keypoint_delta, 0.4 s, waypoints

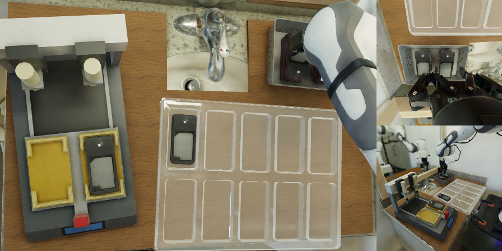R 456 771 220, 0 100 -1, -100 0 6, 70. Camera 868, 23 97 7, 97 -23 0

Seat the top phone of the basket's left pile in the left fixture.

R502540504495500497504500504
